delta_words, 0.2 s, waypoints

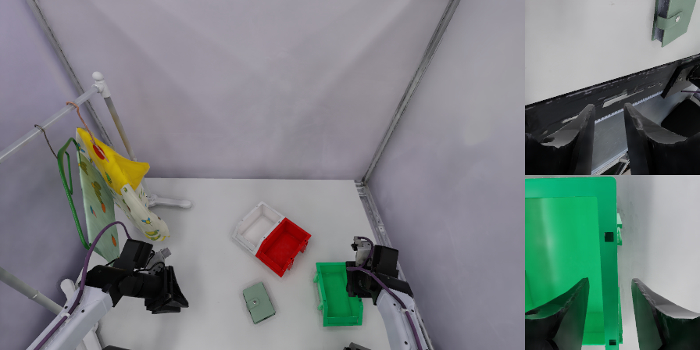R 325 826 281, -1 88 48, 100 1 1, 38. L -209 764 209, 54 83 15, 79 -56 24, 25. Camera 893, 2 73 68, 100 -3 0

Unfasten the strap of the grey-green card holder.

R left 1 up 13 tipaway 0 L right 0 close 1
